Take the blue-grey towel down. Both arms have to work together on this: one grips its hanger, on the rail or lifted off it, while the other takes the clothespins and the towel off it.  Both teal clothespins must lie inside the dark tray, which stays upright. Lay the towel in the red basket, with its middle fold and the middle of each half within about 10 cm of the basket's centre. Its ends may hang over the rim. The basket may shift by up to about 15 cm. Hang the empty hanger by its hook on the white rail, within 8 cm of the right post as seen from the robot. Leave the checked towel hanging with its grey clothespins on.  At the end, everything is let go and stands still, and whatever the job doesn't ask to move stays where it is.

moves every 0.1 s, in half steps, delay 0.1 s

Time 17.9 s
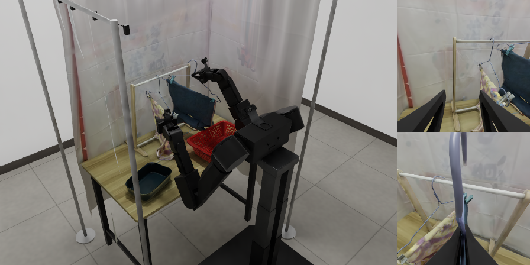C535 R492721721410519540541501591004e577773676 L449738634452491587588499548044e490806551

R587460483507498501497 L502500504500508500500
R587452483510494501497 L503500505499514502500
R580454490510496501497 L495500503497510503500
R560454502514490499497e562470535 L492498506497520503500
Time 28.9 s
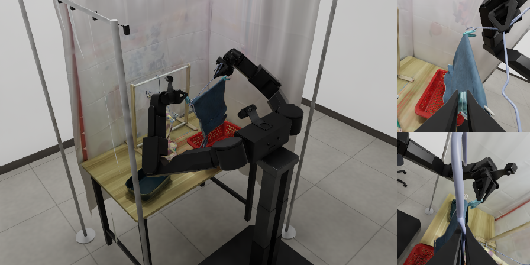C535 R520696658436538433424458549004e607721695 L484714645569522569572464440010e447753551

R498506499497504497497 L444550488516498506490e504526461
R498506499497504497497 L431572488512496505490
R501508496 L443564495504492501490
R502508494497500497497 L446554492506492502490
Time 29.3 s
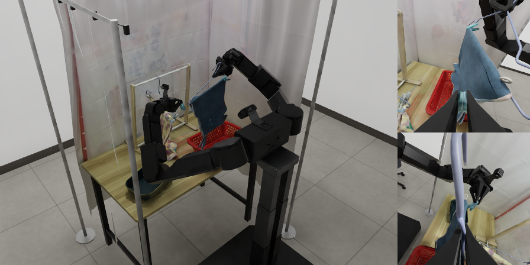C535 R519695659435537434425460552004e607721695 L477724644570518569571474435010e448758546

R500508494495502496497 L445550484512496508490
R498508496495504496497 L432568486509494505490
R501510493 L443558490504492501490
R500512494498502496497 L445554487500490503490
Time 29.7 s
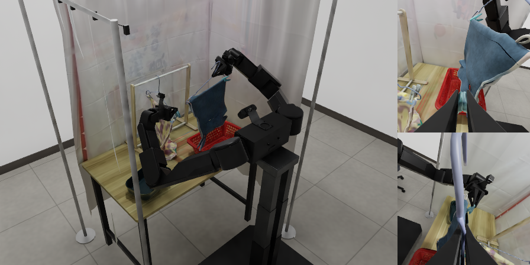C535 R518694659433536435426463555004e607721695 L471734642570516570571483432010e450764544

R497512495494504495497 L448558481502492510490
R495512496494506495497 L440570477499490510490
R500516494497502495497 L446556482496490505490
R497514495495504496497 L452554479495488506490
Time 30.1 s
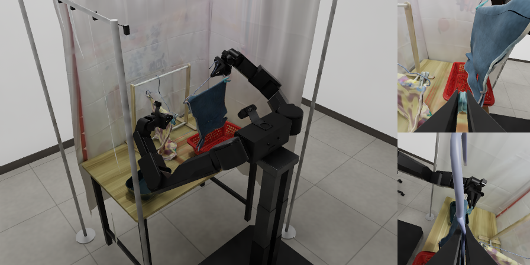C535 R516694659432535436427466559004e607722695 L465744640568518571573489433010e451767541

R493512496492506493497 L451558474494488513490
R494514495492506493497 L447572467489486512490
R497514495494504495497 L453556475491488508490
R497514492494504495497 L457552473489486509490
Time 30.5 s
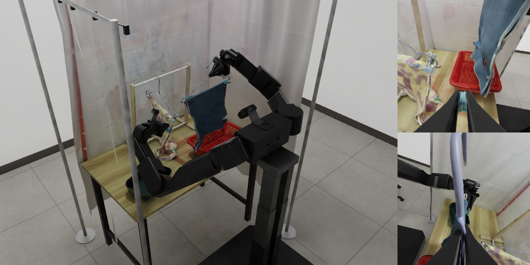C535 R514694660429533438429472565004e607722695 L459755636563525573577493436010e452769538

R491514495492508493497 L455560469484484515490
R490516494491508492497 L453570459483482514490
R495516493495504493497 L464544469488488511490
R495516493495504493497 L468540470489488509490
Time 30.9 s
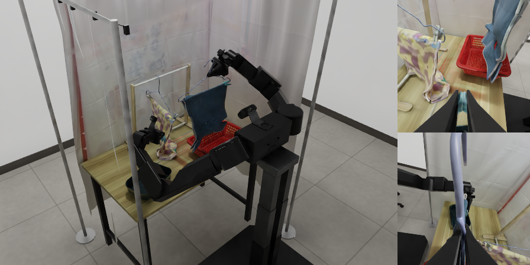C535 R511695660427532440432478570004e608723695 L453766633555538575582494443010e454771533

R491512495492506493497 L462550467486484517490
R491514492490506494497 L459566459483482517490
R488516492491508492497 L460566457483484517490
R489518491491508492497 L460562460483484517490
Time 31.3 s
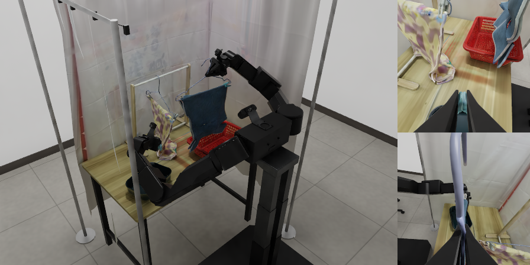C535 R509695661424531442436485576004e607723695 L448778628544550574587497450010e455773528

R489514491491508492497 L460558460483484517490
R489514491491506492497 L462560459483484517490
R488514492491506492497 L462560459483484517490
R488514489491508492497 L462560459483484517490
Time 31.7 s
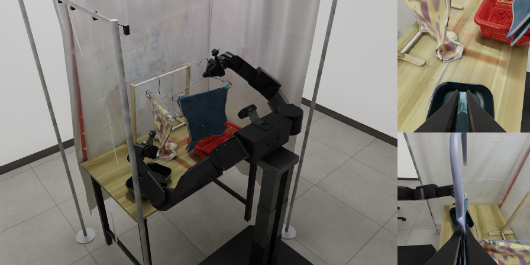C535 R506695661421530446442494581004e607723695 L442790623531564571591502458010e458775524

R488512487491506495497 L465562461484486515490
R490512484492504493497 L469564465487488512490
R489512485492504493497 L471564469488488511490
R492514485494504495497 L478566476492490506490
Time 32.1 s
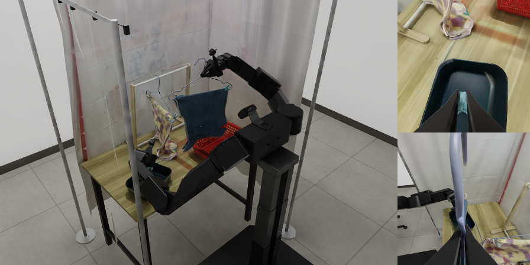C535 R503696663419530450448502586004e607723695 L437803618518574565593509465010e460779521

R493510483495502496497 L488562484496492502490
R496512483495500496497 L491556486496494499490
R496510483 L489542485497494500490
R497510482497498497497 L488534487
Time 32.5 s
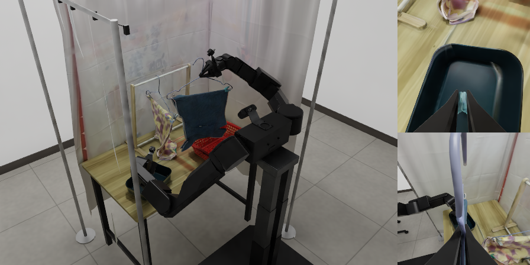C535 R501696663417529452452507588004e607723695 L435813616514576564594510467010e463782521

R497510482 L491530486
R499510480 L492530488
R497510482 L491526489
R497508482497496497497 L491524489
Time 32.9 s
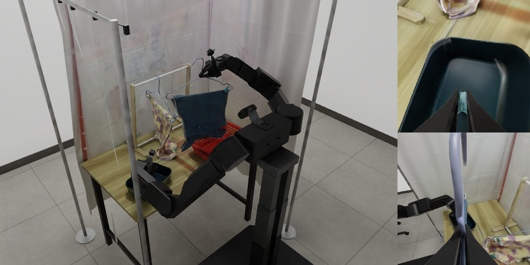C535 R501696663417529453453508588004e607723695 L435818616513576564594511468010e464784521

R496506483 L492524488
R498506487 L493524486
R496508489500500497497 L492522488
R496506489 L492516488
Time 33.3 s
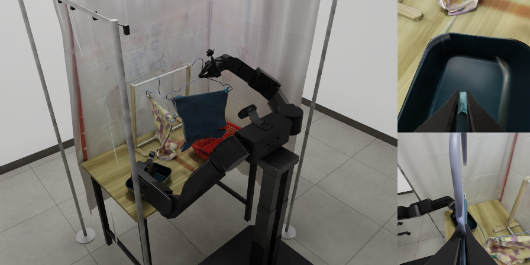C535 R501697663417529453453510588004e607723695 L435821616513576564594511468010e465785521

R499506486e492510501 L494510489
R501504487e492510501 L492508488
R501500487 L492508488
R501500493 L492508488
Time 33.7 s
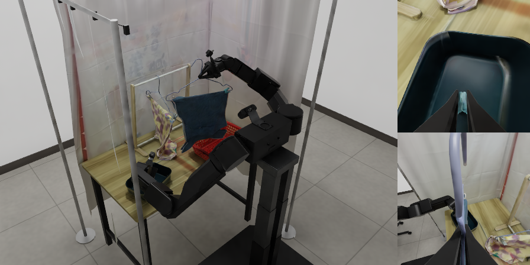C535 R500697661417530452453510588004e606723695 L435821616513576564594511468010e465785522

L492508488
L494506492
L495502493
L495500496
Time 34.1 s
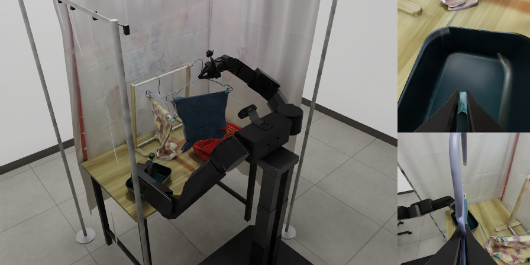C535 R500697661418530452453510588004e606724695 L434822615513576564595510469010e465785521

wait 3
L498500499500500500534
L500500500500500500534
L500500500500500500528
L500500500500500500508
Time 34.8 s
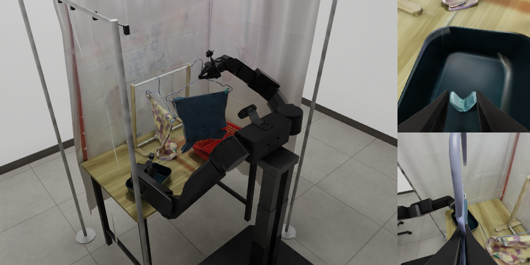C535 R500697661418530452453510588004e606724695 L434822615513576564595510469039e465785521

hold
hold
hold
R496500502497502500497 L498470499
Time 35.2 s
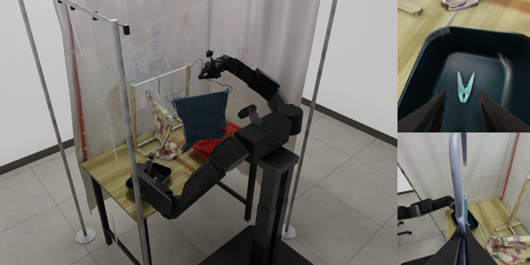C535 R500697661418530452453510588004e605724695 L434822615513576564595510469043e465785521

R490502502494504498497 L498440496
R492502501494504498497 L494440498
R491500498494504498497 L500432503505506507500
R490502499493506496497 L513424509509508505500
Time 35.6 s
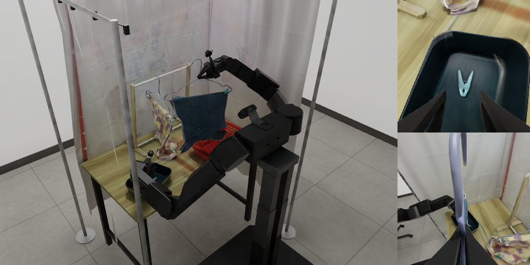C535 R499697661416529454456514589004e605724695 L434816613514576563595508470043e464783519

R486504498491508495497 L516408512511510509500
R491504495494504495497 L509426508509508508500
R490504494494504495497 L521430513512510511500
R484506497490508494497 L537426519518514510500
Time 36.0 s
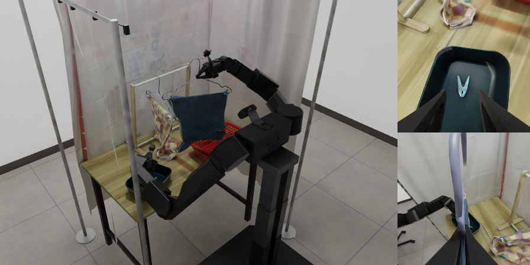C535 R497697662415529457461520590004e604724695 L437805613514574566594511467043e463780516

R483504496490508494497 L547418517522518511500
R488504492494504495497 L531436511516512509500
R490502494494504495497 L533444505516510509500
R485500495492508493497 L546440508519514509500
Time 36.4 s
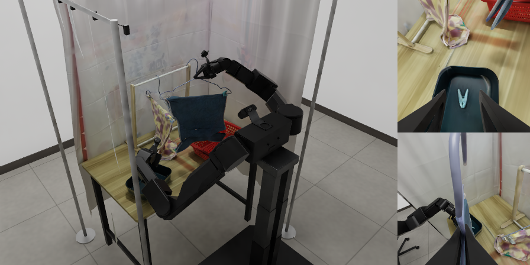C535 R494698663413529460467528590004e602724695 L443794616516567572590520461043e463780515

R484500494492508493497 L556432509522518508500
R488498489495504496497 L540448509516514506500
R490500494494504495497 L539450507515512507500
R487502497492508493497 L549442508518514507500
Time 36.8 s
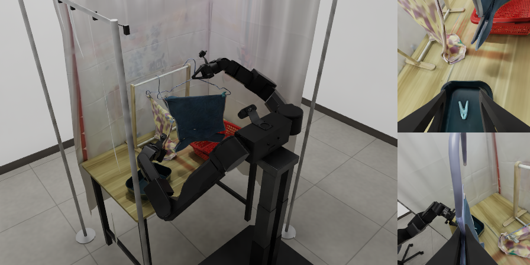C535 R491698663412530463474534590004e600723695 L450784617519560578586529457043e463780514

R483500496492508493497 L560430510523518510500
R488500492495504496497 L544452507516514506500
R487498494494506495497 L545452510516512506500
R486500498492508493497 L553444512519516506500
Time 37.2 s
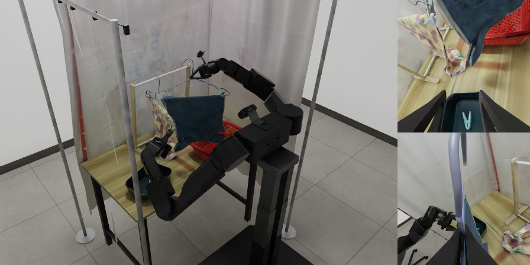C535 R489699663411530467481541589004e598722694 L457775618522553582581538454043e464781514

R484498494492508493497 L563428515525520508500
R487500494494504495497 L545444512519514506500
R488500495494504495497e484498497 L543440511520514507500
R486500501492508493497 L549428514523516510500
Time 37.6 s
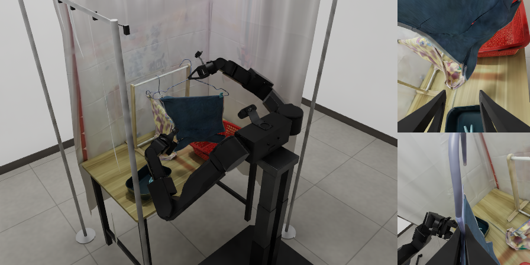C535 R486699663410532470487547588004e595721694 L466768619527546585575544452043e464782516

R483496498490510496497 L558414516526518510500
R489494501493508499497 L546432511520514507500
R492492501494504498497 L543438508518514510500
R492492501493506496497 L549432511519518511500
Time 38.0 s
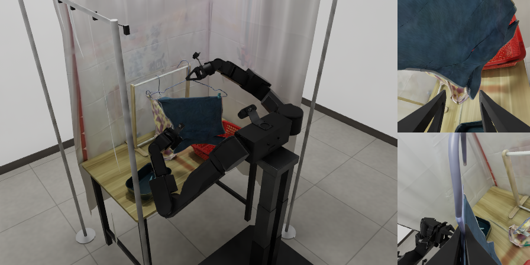C535 R483701663410534473494552585004e592721693 L473759621532538587569553451043e463782520

R487490502493508496497 L560416513522522514500
R492488501496506499497 L549436511515516510500
R492488503496504499497 L549444508512516511500
R492490506494506498497 L553438509512520513500
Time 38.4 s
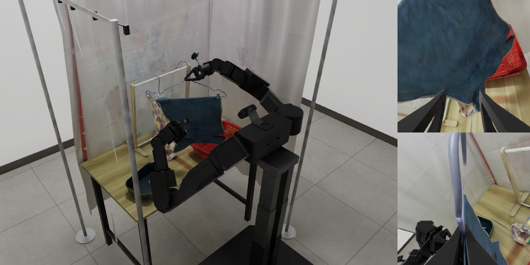C535 R482701662410535475498555583004e590721693 L481748622538531587562562451043e460780525

R489490506494508498497 L562424511515524516500
R491488508496506499497 L546440508512518513500
R493490508496504499497 L546446508508516515500
R494490513496504499497 L552442508507520517500
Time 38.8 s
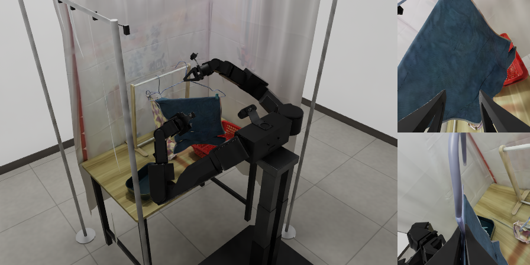C535 R481701661410536476502558582004e588720692 L488738624544529585552569449043e456774532

R494490513494506500497 L560424507509524521500
R495490512496506499497 L543444506507516514500
R495490509 L543450506504516517500
R496490507 L550444506503522518500
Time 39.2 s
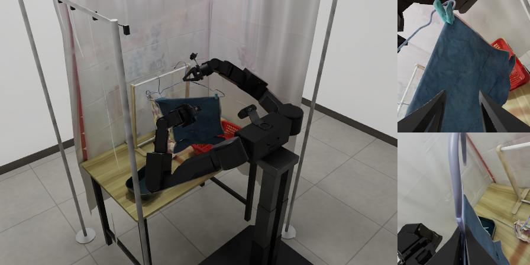C535 R480701662409536478504559580004e587720692 L495728625550531581539575446043e450764540

R495492509496504499497 L556426509506524524500
R495492512e493502499 L549424511506522521500
R496490510 L545440510501520520500
R495492512 L537448509501516517500
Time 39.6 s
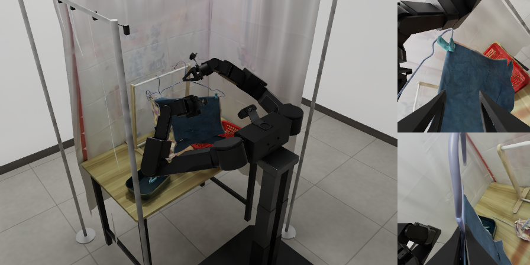C535 R480700661410536478504560580004e586720692 L504717626556537574522580443043e446750549

R495500514 L532456506502514513500
R497502513 L521472503501508508500
R498502509 L521476503502508507500e497458516
R499502504 L521476500501508508500
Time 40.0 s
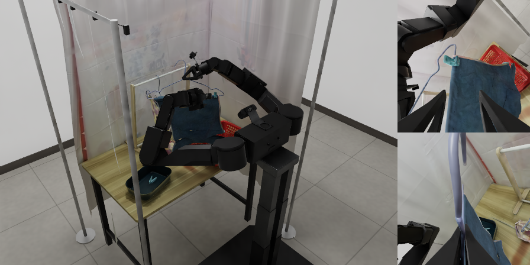C535 R479699663409536478505561579004e586720692 L509711628559541570512581443043e445740555

R497502503 L516474503502506510500
L516476500502506507500
R499502502498502499497 L518480500500508506500
L518480500500508506500
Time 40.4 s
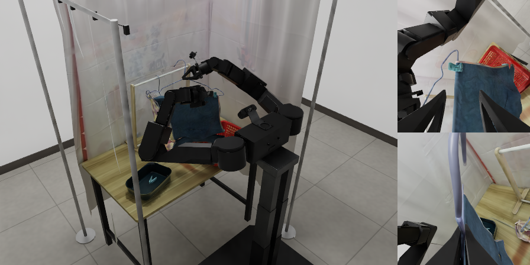C535 R479699664409536479506561579004e586720692 L511708628559542568507582443043e445735556

R498500496 L518476500500506506500
R498498496 L517480499500506506500
R498500496 L513486498502504504500
L510490498
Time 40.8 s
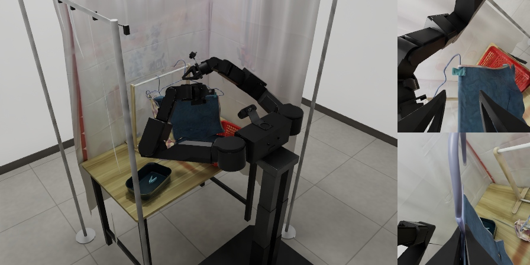C535 R479700664409536479507561579004e586720692 L512706629560544567504582443043e445732558

L508494497
L508494497
L508494497
L508494497
L507496498
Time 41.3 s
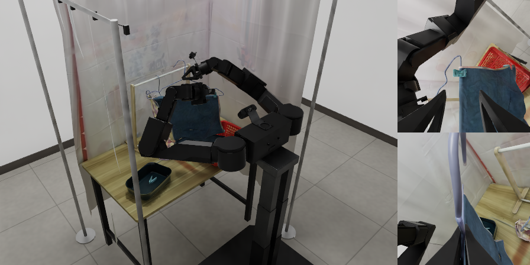C535 R479700663409536479506561579004e585720692 L513705628560544567504582443043e445731558

L504498498
hold
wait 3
L509508514497500500500
L519514527
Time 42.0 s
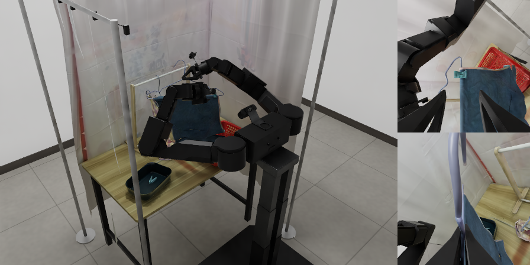C535 R479700663409536479506561579004e585720692 L513705628560544566503582443043e445731559

L526520534496500502500
L522522535494500500500
L509518524
L506514524
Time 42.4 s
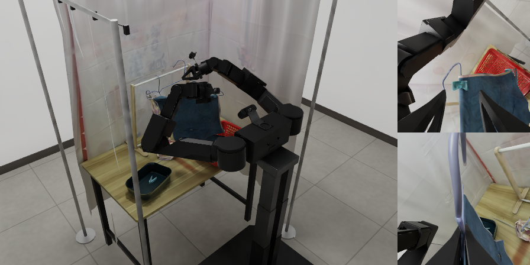C535 R479700663409536479506561579004e585720692 L519708633561546564501581441043e447731566

L505516525497496500500
L510518525
L505514518
L500512516497496497500
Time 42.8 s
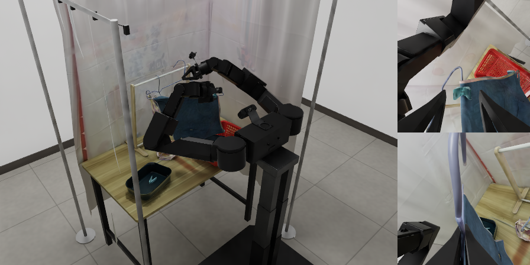C535 R479700663409536479506561579004e585720692 L521709636560547564500580441043e448731570

L498514517497496497500
L501518520
L503518518494498498500
L501520517494496498500
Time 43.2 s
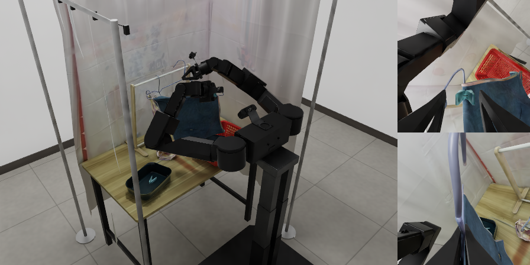C535 R479700663409536479506561579004e585720692 L523709639560548564500580440043e449731572

L500518516494496498500
L498514511497498497460
L495512509497498497460
L492510509497498497471
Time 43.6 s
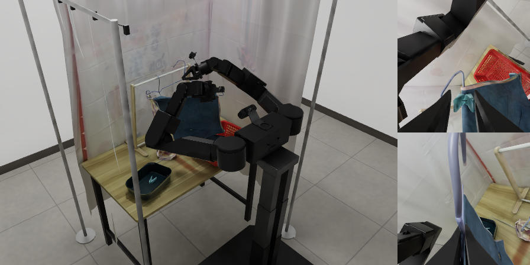C535 R479700663409536479506561579004e585720692 L524710640560549564501579439020e450731573

L492510506497498497490
L493510508498498496491
L493510505500498497491
L493510505
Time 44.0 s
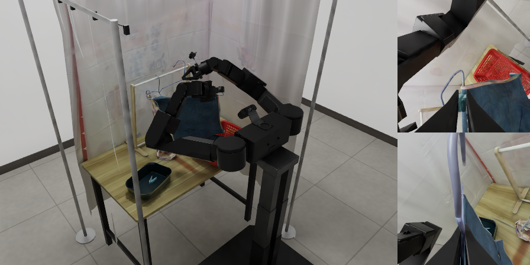C535 R479700663409536479506561579004e585720692 L524711641560549564501579439009e450731573

L496504502
hold
hold
hold
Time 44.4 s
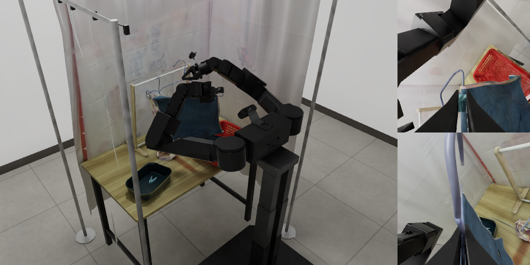C535 R479700663409536479506561579004e585720692 L523712641560548564502579438009e450732573

hold
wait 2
L497486482
L496472465
L497460449
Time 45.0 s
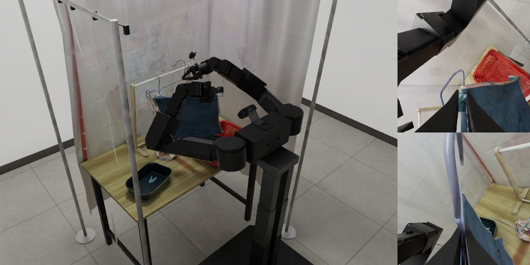C535 R479700663409536479506561579004e585720692 L523711640561548563504578437009e449732572

L498454445503500505491
R502500501 L488476444507494504491
R503500503 L472504449510488501491
R503500505 L462534462513484498491
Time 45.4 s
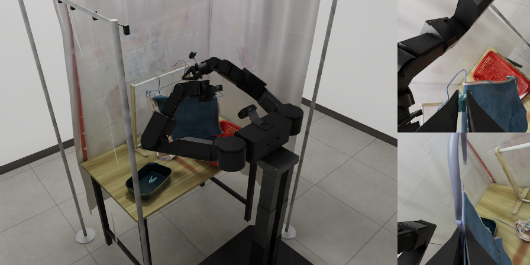C535 R479700663409536479506561579004e585720692 L520705631559546566507579439009e446729564

R503502505497500500497 L459558480510482495491
R505502507 L466568481508486491491
R503502505 L480538483507492495491
R505502507 L478536483507492495491
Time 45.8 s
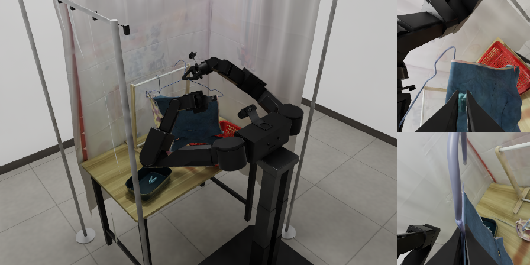C535 R479700663409536478506562579004e585720692 L511716629552539576518582446009e445744553

R505502507497498500497 L471540488511488496491
R506502508 L461562484508484491491
R505500512 L479546484502490494491
R505502515 L479532484505490497491
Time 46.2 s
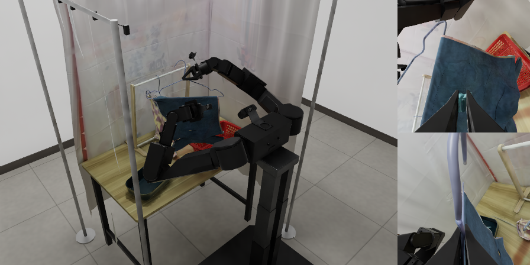C535 R479700662410537477504561579004e585720692 L504725628546533583527583452009e449759546

R507502517 L468536485508486497491
R508502518496502502497 L459558483504482490491
R508502518 L478542486501490496491
R508504518 L479530484503490497491
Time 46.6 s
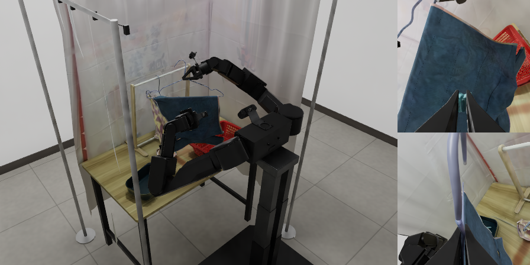C535 R479699662410536476504562579004e586720692 L497734627538529588536583457009e454772538

R508504518494500500497 L465534485503484497491
R510504519 L459556483498482490491
R507504522 L479538487497490495491
R506504524 L476528487497488495491
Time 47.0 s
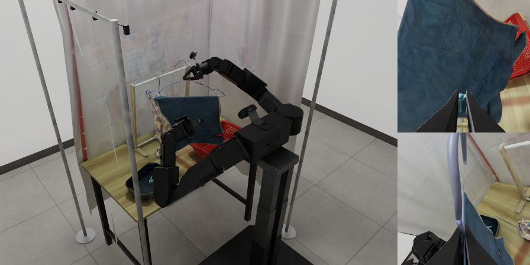C535 R480699662410536475503562578004e586721692 L490743625529528591543581461009e460781531

R507502522494502500497e506520502 L465536485494484495491
R509504523494502500497e506522502 L455552482491480492491
R503504524493504502497 L472536486494488495491
R504506520 L466530487492488493491
